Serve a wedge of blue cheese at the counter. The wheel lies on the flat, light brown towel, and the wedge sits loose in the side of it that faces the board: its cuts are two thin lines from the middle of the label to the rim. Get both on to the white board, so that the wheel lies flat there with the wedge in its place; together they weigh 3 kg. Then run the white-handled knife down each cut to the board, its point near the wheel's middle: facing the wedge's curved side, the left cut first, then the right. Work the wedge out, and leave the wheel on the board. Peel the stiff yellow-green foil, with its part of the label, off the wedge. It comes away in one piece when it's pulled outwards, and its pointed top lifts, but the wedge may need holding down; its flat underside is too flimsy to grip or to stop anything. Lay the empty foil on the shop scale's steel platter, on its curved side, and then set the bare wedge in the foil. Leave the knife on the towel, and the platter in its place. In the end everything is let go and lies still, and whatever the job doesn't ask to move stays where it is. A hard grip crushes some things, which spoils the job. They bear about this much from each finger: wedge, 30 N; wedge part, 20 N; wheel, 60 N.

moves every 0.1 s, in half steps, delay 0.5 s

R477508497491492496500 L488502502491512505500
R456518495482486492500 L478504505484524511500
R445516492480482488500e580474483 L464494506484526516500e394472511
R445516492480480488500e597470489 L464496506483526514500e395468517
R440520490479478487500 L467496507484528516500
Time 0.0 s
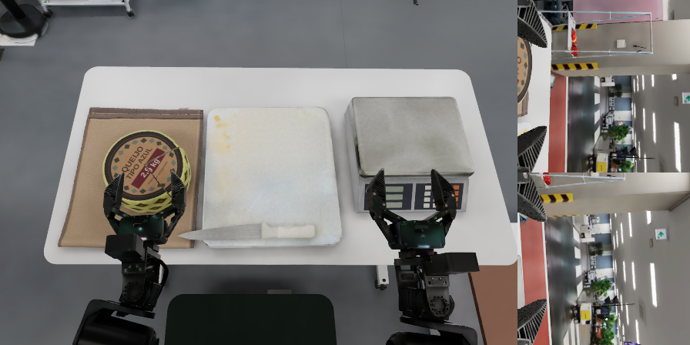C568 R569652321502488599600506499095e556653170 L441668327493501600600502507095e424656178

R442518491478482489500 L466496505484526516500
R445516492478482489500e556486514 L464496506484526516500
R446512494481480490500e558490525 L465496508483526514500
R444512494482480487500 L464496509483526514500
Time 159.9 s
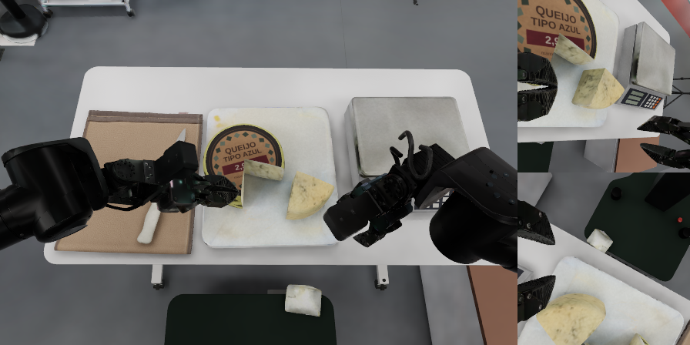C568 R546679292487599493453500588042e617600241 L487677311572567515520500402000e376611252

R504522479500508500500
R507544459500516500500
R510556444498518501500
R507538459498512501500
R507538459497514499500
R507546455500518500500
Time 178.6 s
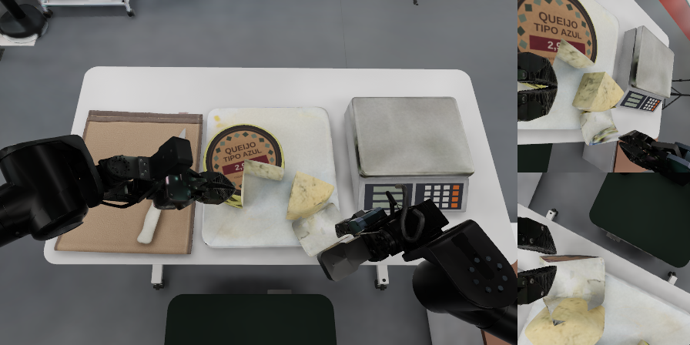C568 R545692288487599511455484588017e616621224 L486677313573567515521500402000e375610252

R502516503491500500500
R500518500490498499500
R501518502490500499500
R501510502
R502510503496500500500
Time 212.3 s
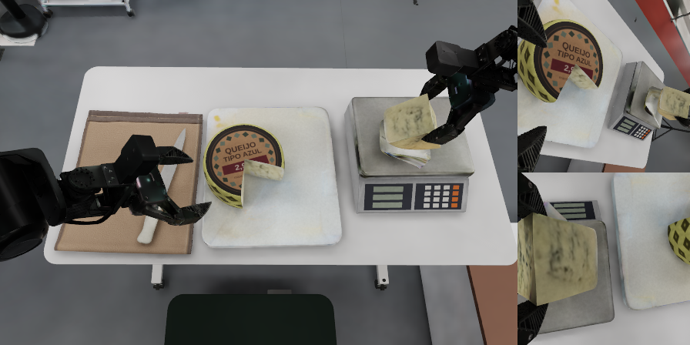C568 R589674349473596502510501600086e595579269 L475669315569564532542500409095e368604241

hold
hold
hold
R498524501
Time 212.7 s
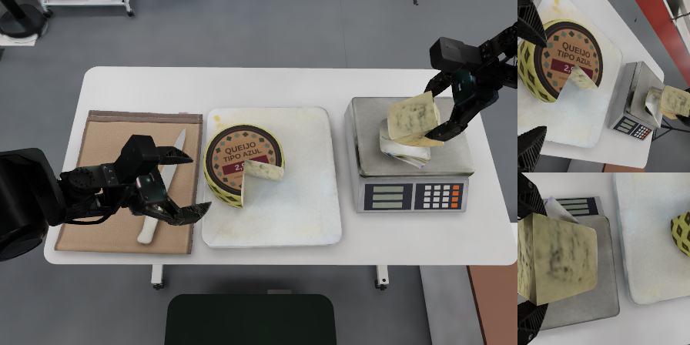C568 R591674351474597503512501599085e594581270 L475669315569564532542500409095e368604241

R500544500
R501538497
R502526495
R498522497
R500526491
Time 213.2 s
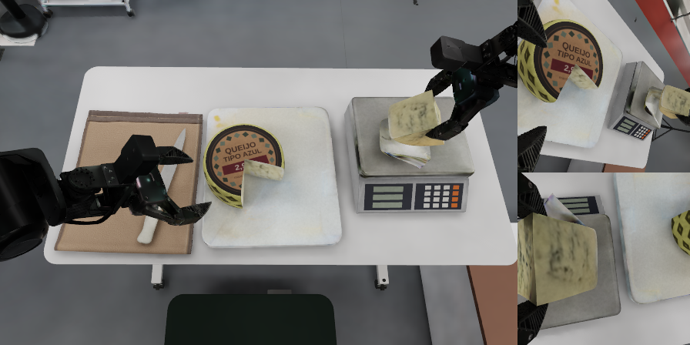C568 R592675352474597503512500599086e594582271 L475669315569564532542500409095e368604241

R503526489
R505518493
R504516495
R503516498
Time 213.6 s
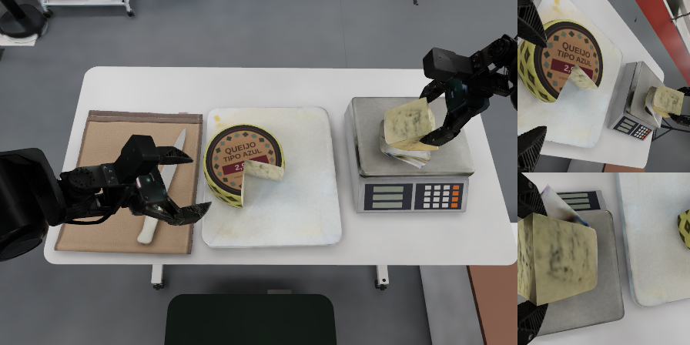C568 R591681351474597503512500599086e593586271 L475669315569564532542500409095e368604241

R503514498
R500514500
R501514502
R500512500
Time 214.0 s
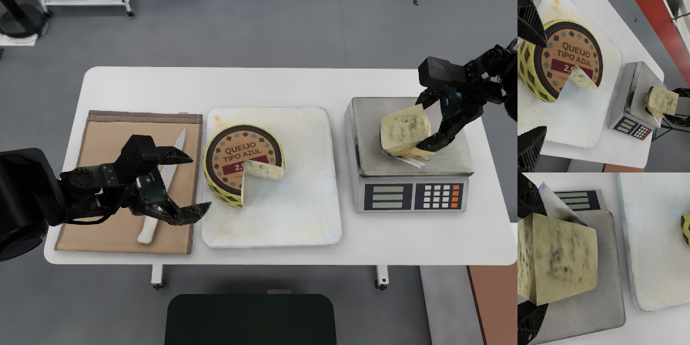C568 R591685350474596503512500599086e593587271 L475669315569564532542500409095e368604241

R502508499
R500506500
R500504500
R501504497
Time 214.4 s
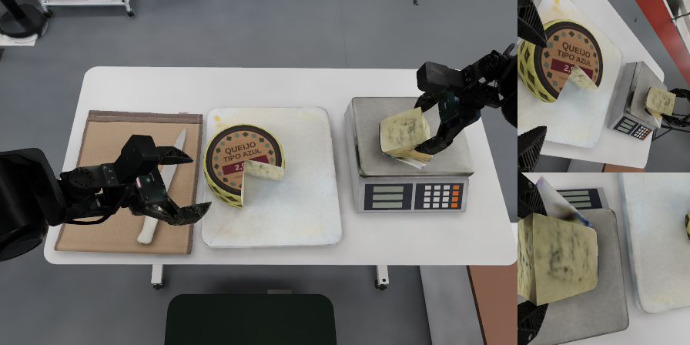C568 R591688350474597503512500599086e593589272 L475669315569564532542500409095e368604241

R501504497
R501504497
R501504497
R501504497
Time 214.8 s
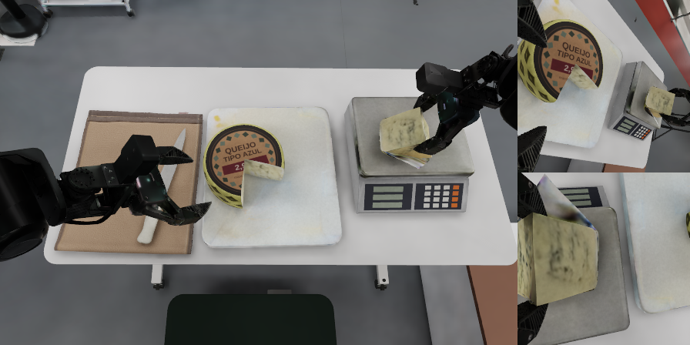C568 R591689350474596503512500599086e592590272 L475669315569564532542500409095e368604241

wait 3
R501502497500500500514
R501504497500500500510
R501502497500500500508
hold
R507484501
R510468501
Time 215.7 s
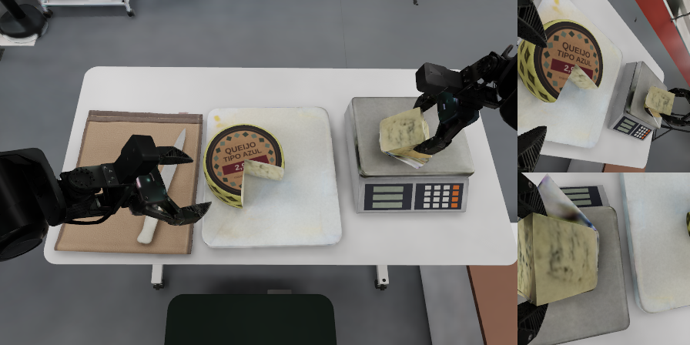C568 R591689350474596503512500599086e592590272 L475669315569564532542500409095e368604241

R513456502
R513454499
R516446500
R516440500
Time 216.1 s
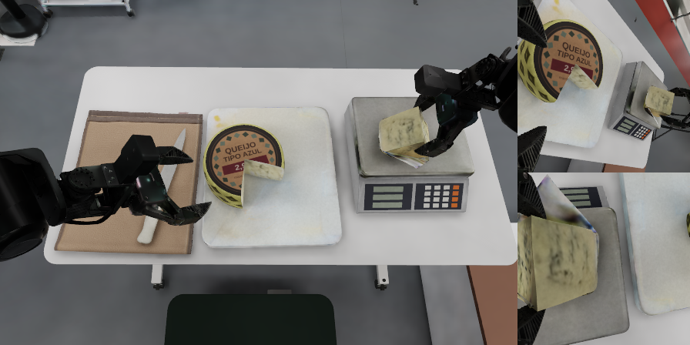C568 R591689349474596503512500599095e593589272 L475669315569564532542500409095e368604241

R514444476
R510454448
R504464420
R496468406
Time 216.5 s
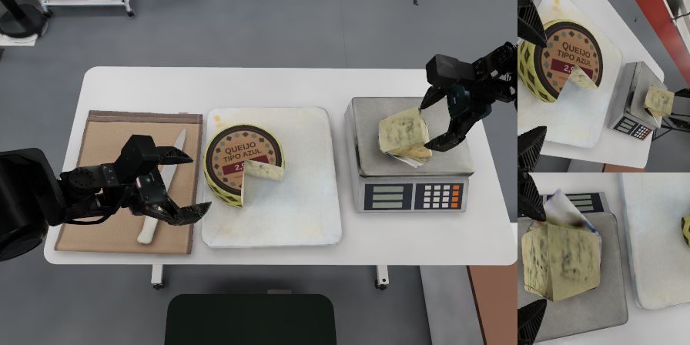C568 R594681349474596503512500599095e595584269 L475669315569564532542500409095e368604241

R495472413
R494474432
R495482455
R496488468
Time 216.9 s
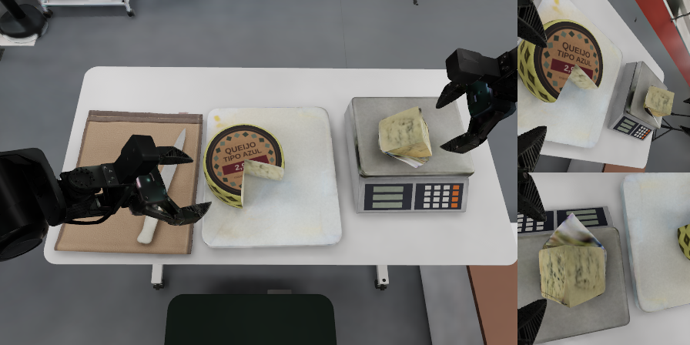C568 R597672342474597503512500599095e602575262 L475669315569564532542500409095e368604241

R499492482
R500494488
R500496496
hold
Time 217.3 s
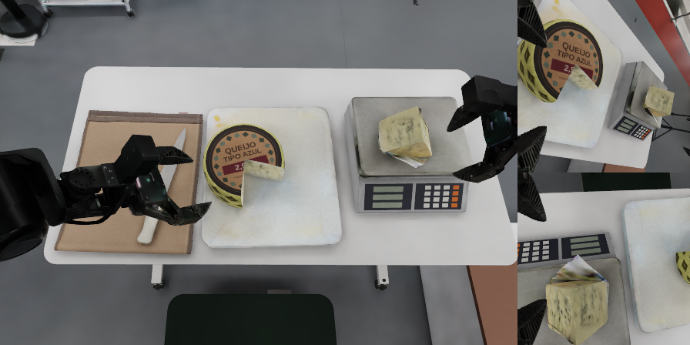C568 R596668325474597503512500599095e611567247 L475669315569564532542500409095e368604241

hold
hold
hold
hold
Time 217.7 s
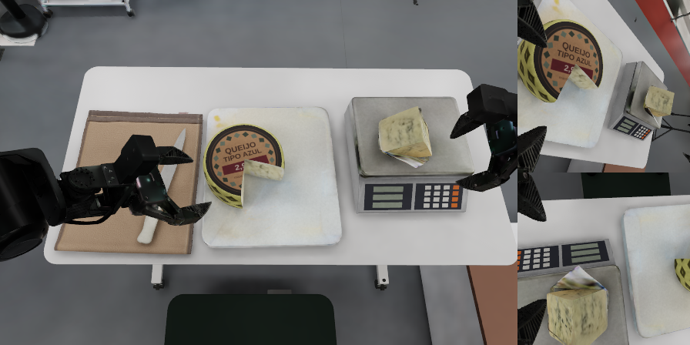C568 R596667322474596503512500599095e613566242 L475669315569564532542500409095e368604241

hold
hold
hold
hold
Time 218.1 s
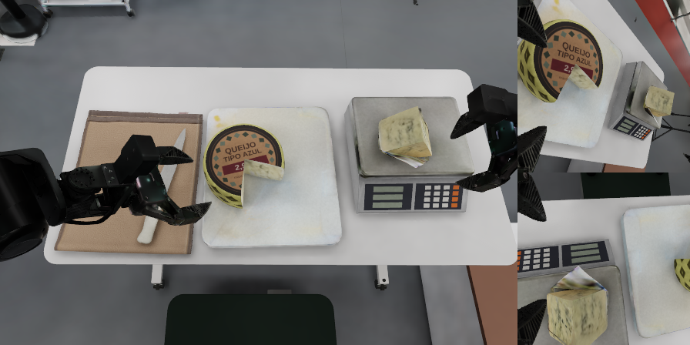C568 R596666321474596503512500599095e613566242 L475669315569564532542500409095e368604241

hold
hold
hold
hold
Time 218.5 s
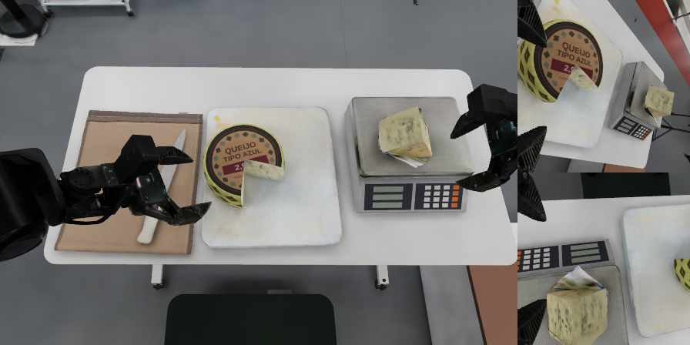C568 R596666322474596503512500599095e613565242 L475669315569564532542500409095e368604241

done
